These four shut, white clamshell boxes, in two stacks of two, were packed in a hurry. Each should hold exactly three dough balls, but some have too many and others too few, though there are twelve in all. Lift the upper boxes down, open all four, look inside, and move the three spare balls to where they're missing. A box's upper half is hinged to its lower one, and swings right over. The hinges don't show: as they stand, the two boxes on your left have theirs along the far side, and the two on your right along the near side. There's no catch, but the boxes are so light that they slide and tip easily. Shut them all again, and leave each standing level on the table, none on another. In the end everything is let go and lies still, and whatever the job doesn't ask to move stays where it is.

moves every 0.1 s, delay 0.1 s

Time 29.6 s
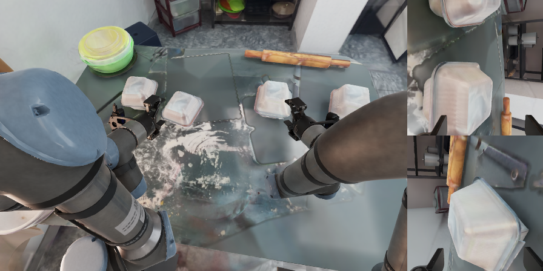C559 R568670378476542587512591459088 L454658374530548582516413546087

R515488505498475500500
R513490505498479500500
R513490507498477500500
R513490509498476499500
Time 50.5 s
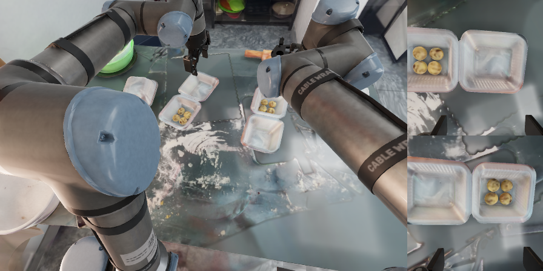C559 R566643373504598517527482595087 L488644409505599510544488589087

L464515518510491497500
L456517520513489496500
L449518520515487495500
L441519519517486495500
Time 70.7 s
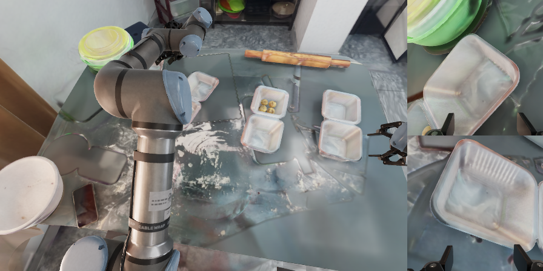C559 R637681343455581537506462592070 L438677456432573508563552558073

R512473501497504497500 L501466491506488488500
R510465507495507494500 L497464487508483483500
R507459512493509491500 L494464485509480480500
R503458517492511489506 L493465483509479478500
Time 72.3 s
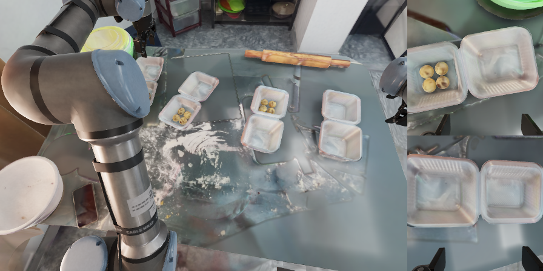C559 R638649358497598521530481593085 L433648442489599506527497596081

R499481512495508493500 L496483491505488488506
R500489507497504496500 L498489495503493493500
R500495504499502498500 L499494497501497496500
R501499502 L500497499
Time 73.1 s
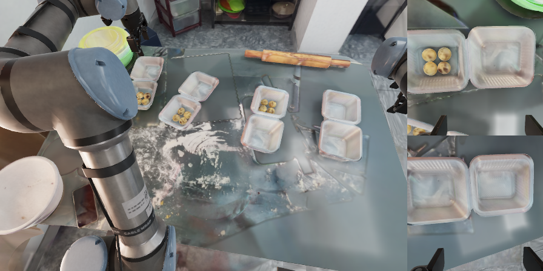C559 R638643362506598516537483591088 L431643439502599510513490599087

hold
hold
hold
hold
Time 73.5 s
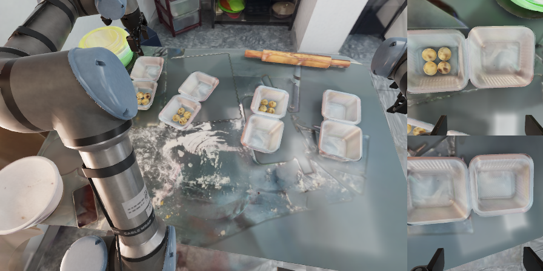C559 R638643362506598516536483591088 L431642439502599510514490599087

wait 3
L499503499500501501500
L497510496500506501500
L494520492499512502500
L491532486498520502500
L487541480497527503500
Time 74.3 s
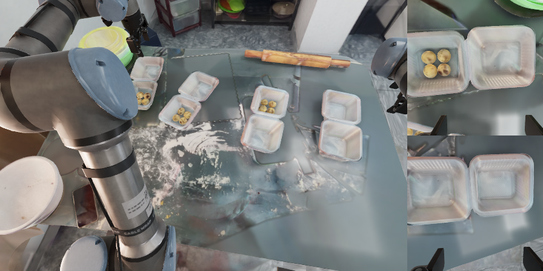C559 R638643362506598516536483591088 L431645438501600510518490598087

L485549474496534503500
L484555469495539503500
L483558465495541503500
L484558462495542503500
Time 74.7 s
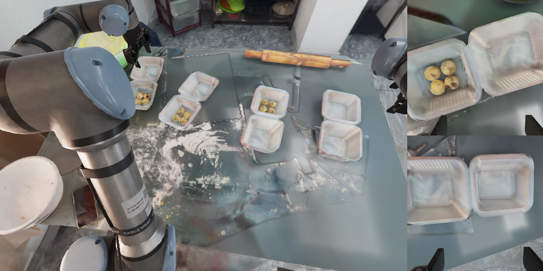C559 R638643362506598516536483591088 L428656433501600506544494590087

L485556462495541502500
L487550463496537501500
L489542468496531501500
L492531475497523500500
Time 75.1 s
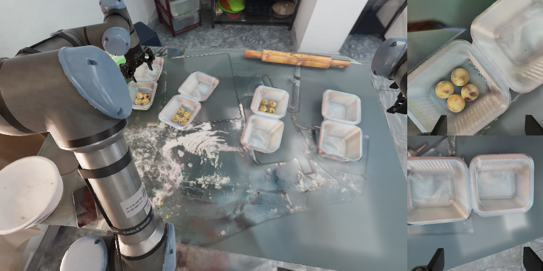C559 R638643362506598516536483591088 L424669424500600502571499570087

L495520483498515500500
L497511490499509500500
L498505494500505500500
L499502497
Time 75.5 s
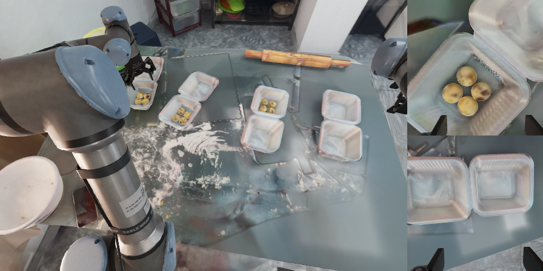C559 R638643362506598516536483591088 L422675420500600500581500558087

hold
hold
R497501502500501500500
R491503507499503501500
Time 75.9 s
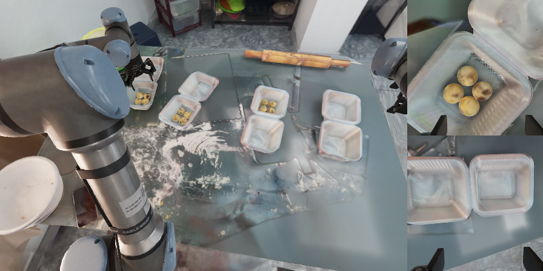C559 R638643362506598516536483591088 L422676419500600500582500557087

R481507515499506502500
R468513524498509503500
R454520533498512504500
R441525540497516505500
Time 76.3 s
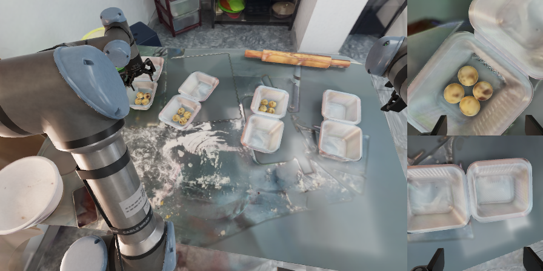C559 R634644365506599516541484590088 L422676419500600500582500557087

R428530545497519506500
R416534548496522506500
R406538548495524506500
R398540547495525506500
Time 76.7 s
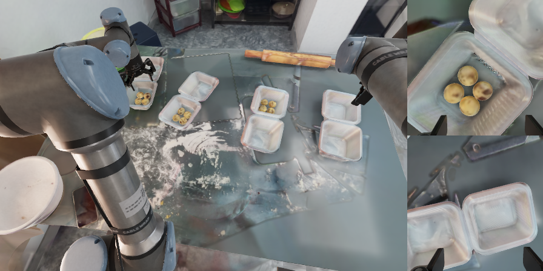C559 R618651376503599513554488583088 L422676419500600500582500557087

R392542544494526505500
R389543539494526504500
R389544533494526504500
R392543527494525503500
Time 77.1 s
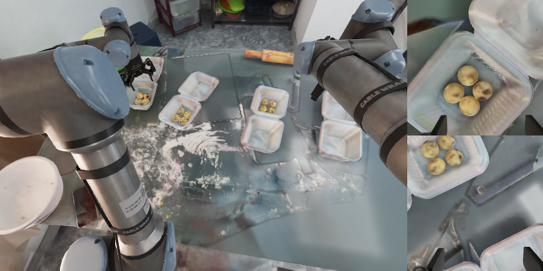C559 R593660387501600508571494570088 L422676419500600500582500557087

R398541521494523502500
R406537516494521501500
R418532511495518500500
R433527507496515500500
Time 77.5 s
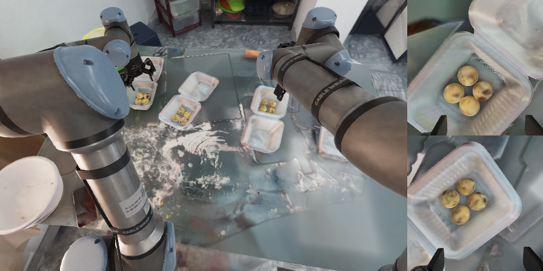C559 R569669393500600503584498555088 L422676419500600500582500557087

R451520504497511500500
R468514502498507500500
R482509501499504500500
R491506500
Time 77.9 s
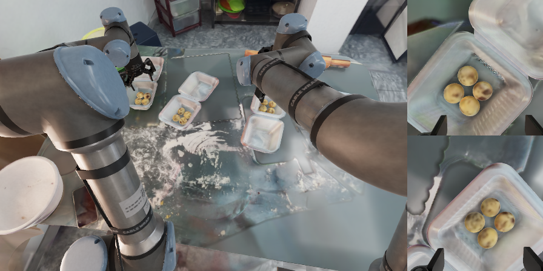C559 R556674395500600501589500546088 L422676419500600500582500557087

R495504500
R498503500
R499502500
R499502500
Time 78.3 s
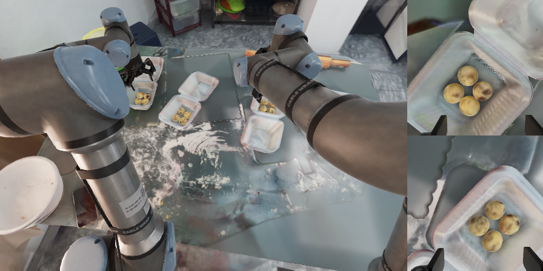C559 R554675395500600500589500545088 L422676419500600500582500557087

hold
hold
hold
hold
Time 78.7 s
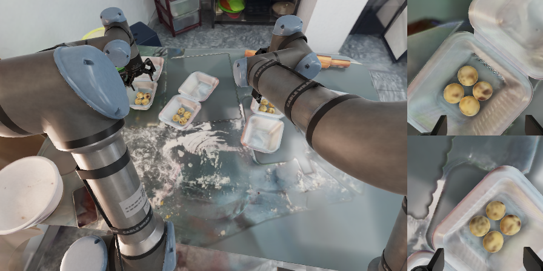C559 R554676395500600500589500545088 L422676419500600500582500557087

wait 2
R500505501500500500460 L499506501500500500460
R499511502500500500460 L498511503500500500460
R499516503500500500460 L497517504500500500460
R498520504 L497521504
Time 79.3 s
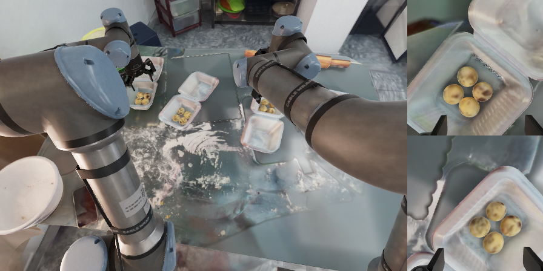C559 R554676395500600500589500545080 L422677419500600500582500557079

R498522504500500500468 L496523504500500500468
R498522504500500500483 L496524504500500500482
R498523503500500500494 L497525503500500500493
R499523502500500500494 L497525502500500500493
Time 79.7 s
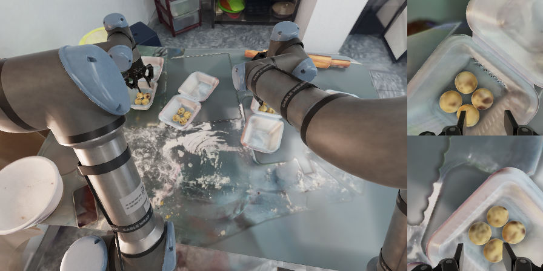C559 R553681396500600500589500545044 L421682421500600500582500557043

R499523501 L498525501
R500524501 L498526501
R500524500 L499526500
R500524500 L499526500
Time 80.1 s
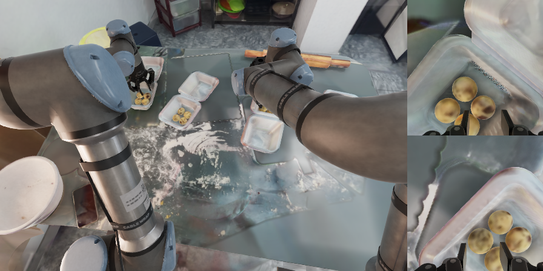C559 R553687397500600500589500545041 L421688421500600500582500557039

R500518500 L499520500
R500516500 L499517500
R500513500 L499514500
R500510500 L499510499
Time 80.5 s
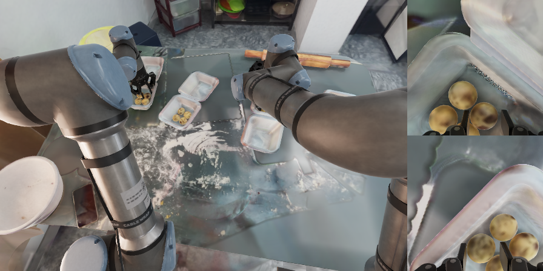C559 R553692397500600500589500545041 L421693421500600500582500557039

R500507500 L499507499
R500504500500500500460 L499504499499500500460
R500502499500500500460 L500503499499500500460
R500501499500500500460 L500502499500500500460
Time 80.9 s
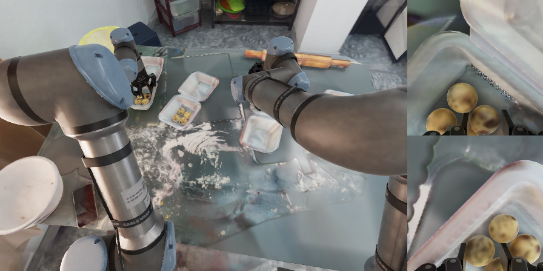C559 R553694397500600500589500545041 L421694421500600500582500557039

hold
R500500499500500500474 L500500500500499500475
R500500499499500500476 L500500500500499500476
R500500499499500500476 L500500500500499500476
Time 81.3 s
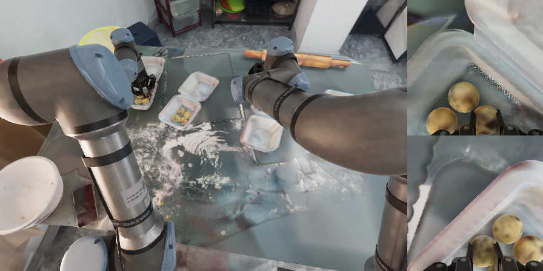C559 R553694397500600501589500545025 L421695421500600500582500557024

R500500499499500500476 L500500500500500500476
hold
hold
hold
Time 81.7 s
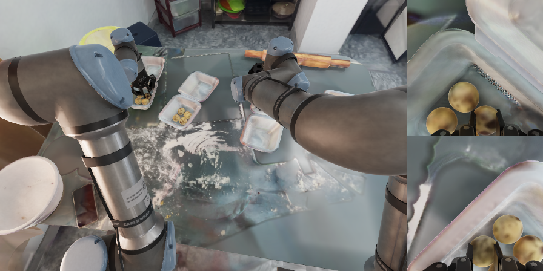C559 R553694397500600500589500545025 L421695421500600500582500557024

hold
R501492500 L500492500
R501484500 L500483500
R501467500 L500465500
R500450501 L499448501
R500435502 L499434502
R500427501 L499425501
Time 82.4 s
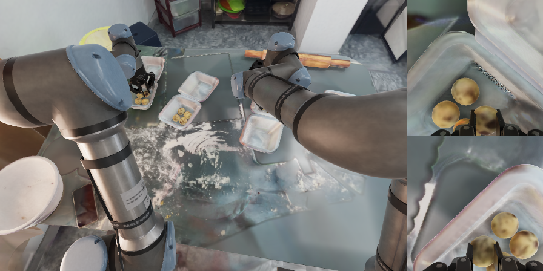C559 R553688396500600499589500545025 L421689421500600499582500557024

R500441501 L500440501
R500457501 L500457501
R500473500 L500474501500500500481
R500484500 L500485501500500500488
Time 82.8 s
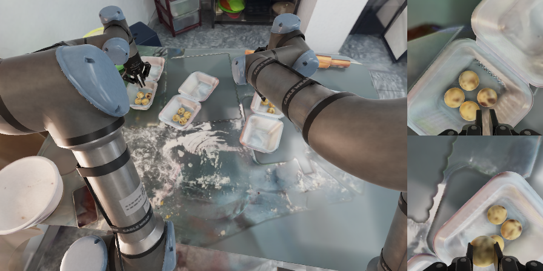C559 R553675396500600499589500545025 L421675421500600499582500557008

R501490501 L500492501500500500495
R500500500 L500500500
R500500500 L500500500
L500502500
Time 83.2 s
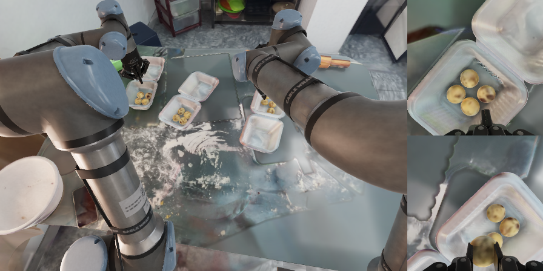C559 R553673396500600499589500545025 L421671421500600499582500557000

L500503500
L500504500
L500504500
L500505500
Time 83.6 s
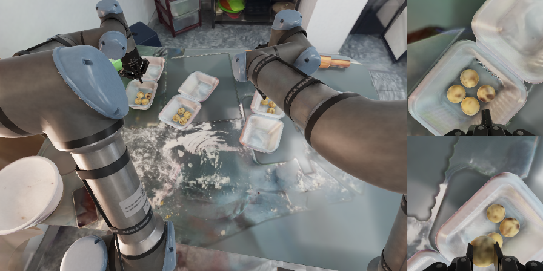C559 R553673396500600500589500545025 L421670421500600500582500557000

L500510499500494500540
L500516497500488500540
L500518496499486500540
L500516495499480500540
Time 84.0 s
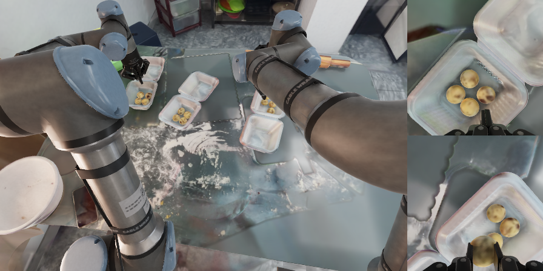C559 R553673396500600500589500545025 L421672421500600500580500560007

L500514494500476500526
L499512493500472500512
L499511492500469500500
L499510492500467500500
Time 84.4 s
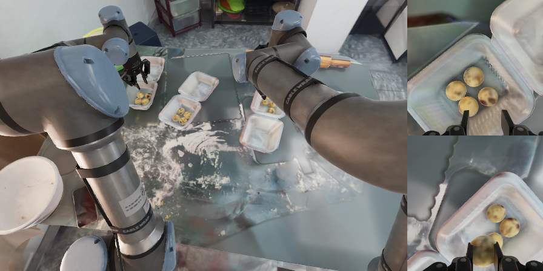C559 R553673396500600500589500545025 L421676420500600500567500574040

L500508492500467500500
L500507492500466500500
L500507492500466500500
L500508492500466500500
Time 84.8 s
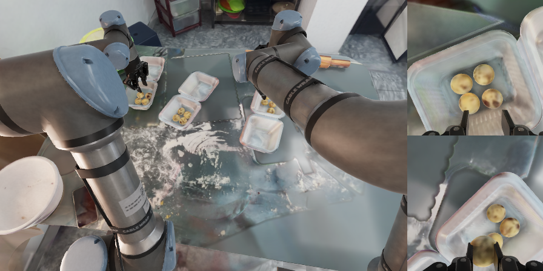C559 R553673396500600500589500545025 L421678418500600500544500590040

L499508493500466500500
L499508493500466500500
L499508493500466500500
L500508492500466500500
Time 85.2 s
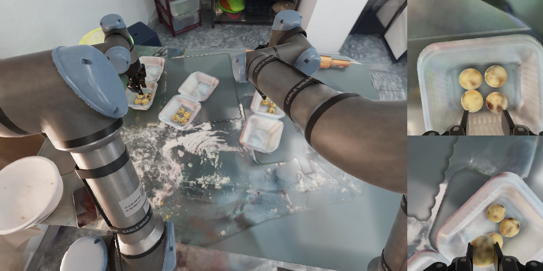C559 R553673396500600500589500545025 L420680416500600500517500598040

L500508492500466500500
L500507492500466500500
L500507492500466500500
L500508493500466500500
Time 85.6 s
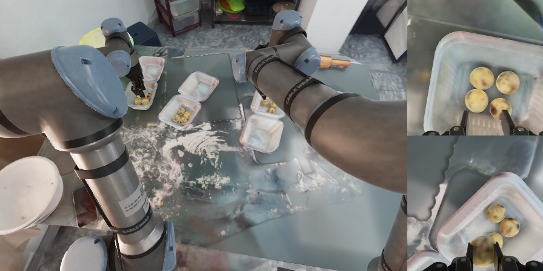C559 R553673396500600500589500545025 L420682415500600500489500599040

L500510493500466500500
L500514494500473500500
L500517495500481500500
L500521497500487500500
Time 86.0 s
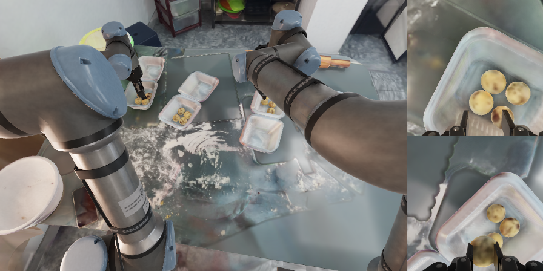C559 R553673396500600500589500545025 L420684413500600500463500593040

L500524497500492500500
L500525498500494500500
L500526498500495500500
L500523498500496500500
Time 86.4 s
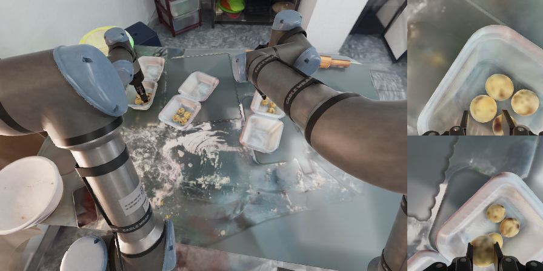C559 R553673396500600500589500545025 L420689413500600500455500589040

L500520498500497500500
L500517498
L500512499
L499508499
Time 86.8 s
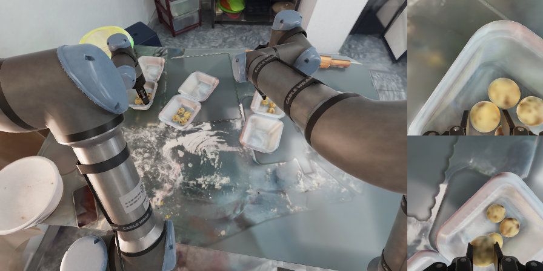C559 R553673396500600500589500545025 L420694412500600500453499588040

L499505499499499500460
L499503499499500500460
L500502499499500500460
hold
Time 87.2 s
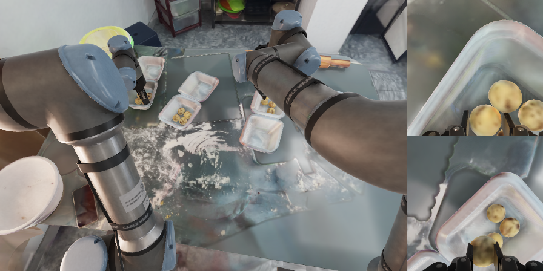C559 R553673396500600500589500545025 L420696412500600500452500588033

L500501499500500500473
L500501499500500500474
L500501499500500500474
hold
